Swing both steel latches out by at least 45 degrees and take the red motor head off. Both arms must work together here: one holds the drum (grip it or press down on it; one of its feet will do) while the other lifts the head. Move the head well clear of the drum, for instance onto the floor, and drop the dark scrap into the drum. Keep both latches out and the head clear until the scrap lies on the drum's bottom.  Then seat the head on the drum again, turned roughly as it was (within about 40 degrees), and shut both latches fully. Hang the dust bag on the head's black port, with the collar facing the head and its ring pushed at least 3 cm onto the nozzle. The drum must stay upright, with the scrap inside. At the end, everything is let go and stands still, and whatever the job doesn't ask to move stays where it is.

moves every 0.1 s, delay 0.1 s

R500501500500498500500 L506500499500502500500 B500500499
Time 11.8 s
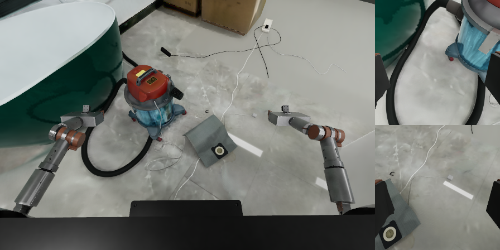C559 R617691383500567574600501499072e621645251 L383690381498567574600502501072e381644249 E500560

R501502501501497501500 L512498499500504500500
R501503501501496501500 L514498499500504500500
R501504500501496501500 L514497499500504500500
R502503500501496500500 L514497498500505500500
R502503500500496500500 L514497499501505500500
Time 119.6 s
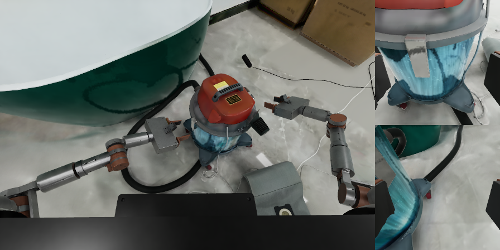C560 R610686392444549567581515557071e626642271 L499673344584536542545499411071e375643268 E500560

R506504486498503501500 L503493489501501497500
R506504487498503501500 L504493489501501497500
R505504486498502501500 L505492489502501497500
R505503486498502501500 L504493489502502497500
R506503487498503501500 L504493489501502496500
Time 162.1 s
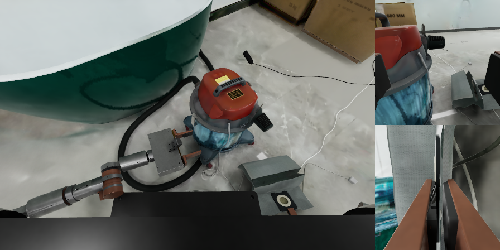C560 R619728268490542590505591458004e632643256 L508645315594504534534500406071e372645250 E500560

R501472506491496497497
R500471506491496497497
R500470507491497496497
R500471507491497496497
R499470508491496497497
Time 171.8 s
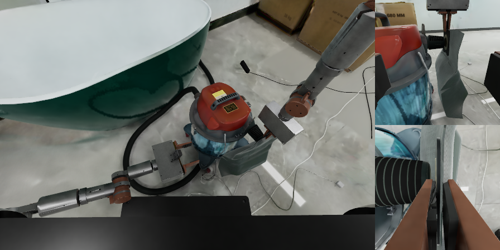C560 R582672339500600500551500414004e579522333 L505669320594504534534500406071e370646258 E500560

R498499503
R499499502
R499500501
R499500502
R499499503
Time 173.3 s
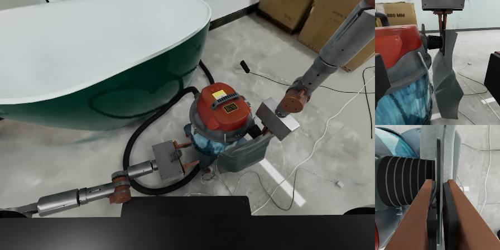C560 R580672343500600500551500414004e581522333 L505669320594504534534500406071e370646258 E500560

R499499503
R498499503
R498499503
R498500503
R498500502
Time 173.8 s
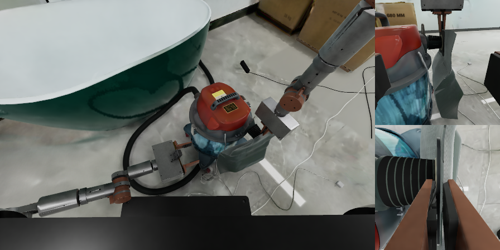C560 R580672343500600500550499414004e581522333 L505669320594504534534500406071e370646258 E500560

R499499502
R499499502
R498499503
R498499503
R498500503
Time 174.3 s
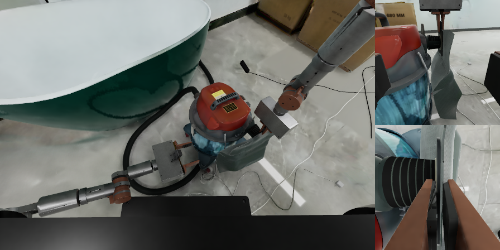C560 R579672345500600500550499414004e582522334 L505669320594504534534500406071e370646258 E500560

R498500502
R499499502
R499499503
R498499503
R498499503
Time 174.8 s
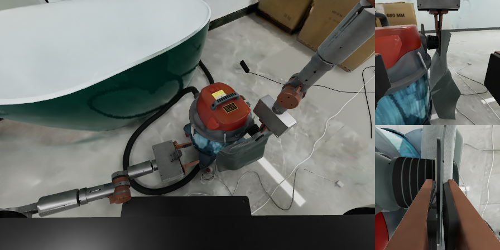C560 R578672346500600500550500414004e582522334 L505669320594504534534500406071e370646258 E500560

R498499503
R499500502
R499500502
R498499502
R498499503
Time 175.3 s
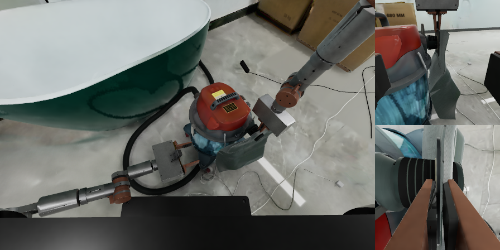C560 R578672347500600500551500414004e583523334 L505669320594504534534500406071e370646258 E500560

R498499503
R498500503
hold
R499499502
R499499502
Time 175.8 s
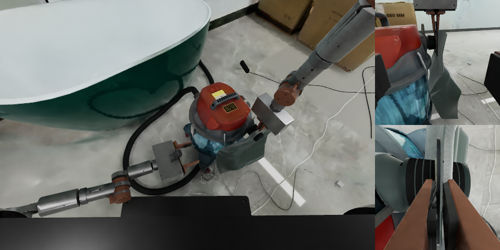C560 R577672348500600500551500414004e583523334 L505669320594504534534500406071e370646258 E500560

R498499503
R498499503
R499500503
R499500501
R499499501
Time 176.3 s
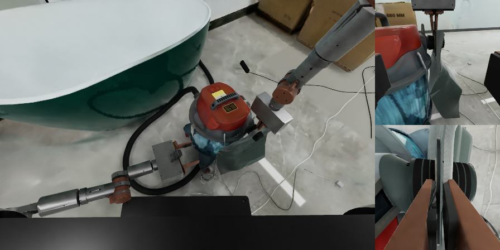C560 R576672350500600500551500414004e584523335 L505669320594504534534500406071e370646258 E500560

R499499503
R498499503
R498499503
R498500503
R499500502
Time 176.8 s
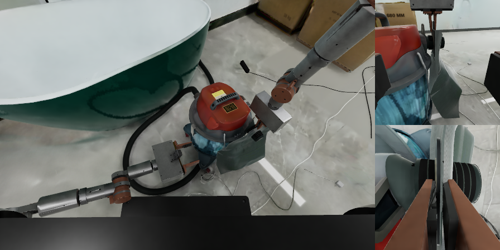C560 R575672351500600500551500414004e584523335 L505669320594504534534500406071e370646258 E500560

R499499502
R498499502
R498500502
R498500503
R499499503
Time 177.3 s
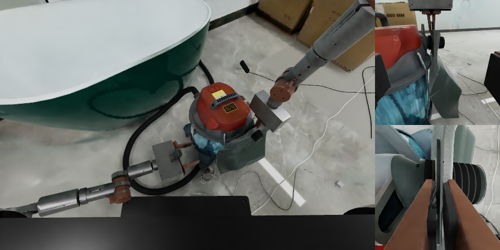C560 R575672352500600500551500414004e584524335 L505669320594504534534500406071e370646258 E500560

R500500500
R500500500
R500498501
hold
R500499500500500500514
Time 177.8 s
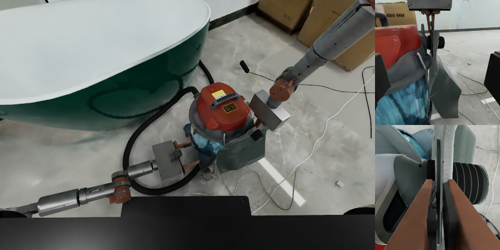C560 R575672352500600500551500414004e585524335 L505669320594504534534500406071e370646258 E500560

R500500500500500500514
R500500500500500500506
hold
hold
hold
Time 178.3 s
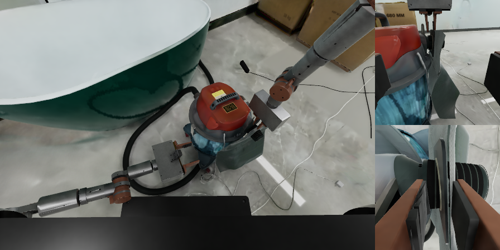C560 R575672352500600500551500414017e585523335 L505669320594504534534500406071e370646258 E500560

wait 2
R500490500
R500482500
R499478501
R499478501
R500477500
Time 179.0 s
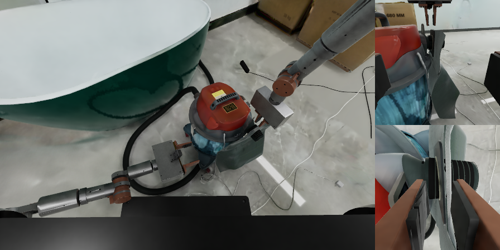C560 R575665352500600500550500414017e587518333 L505669320594504534534500406071e370646258 E500560

R501475498
R503472495
R504470493
R502482497
R500494501
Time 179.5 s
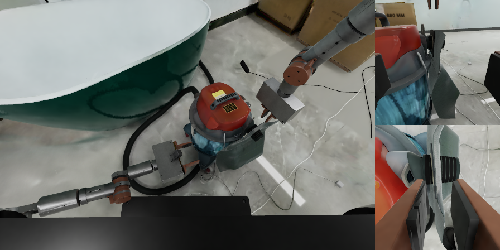C560 R576652350500600500550500413017e591507328 L505669320594504534534500406071e370646258 E500560

hold
hold
hold
hold
hold
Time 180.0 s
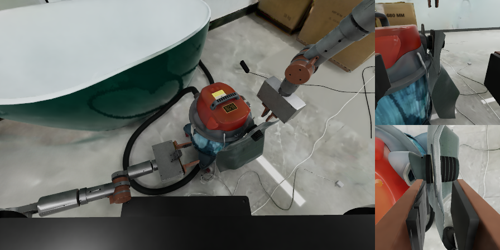C560 R576652350500600500550500414017e591506328 L505669320594504534534500406071e370646258 E500560

hold
hold
hold
hold
hold
